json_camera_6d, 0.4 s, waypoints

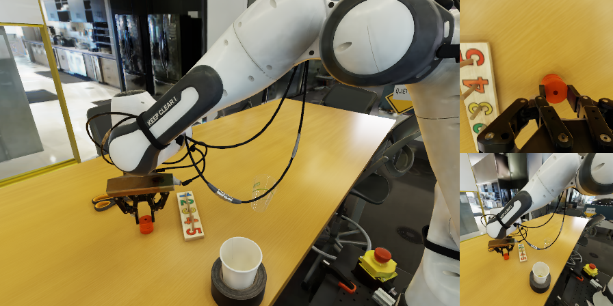R -233 180 676, -5 90 44, -96 7 -27, 37. Camera 516, 5 -90 -44
{"arm": {"position": [-0.233, 0.180, 0.676], "rotation": [0.272, 0.433, -0.859, -0.961, 0.075, -0.266], "gripper": 0.037}}

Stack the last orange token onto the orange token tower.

{"arm": {"position": [-0.232, 0.180, 0.675], "rotation": [0.271, 0.431, -0.860, -0.961, 0.077, -0.265], "gripper": 0.005}}
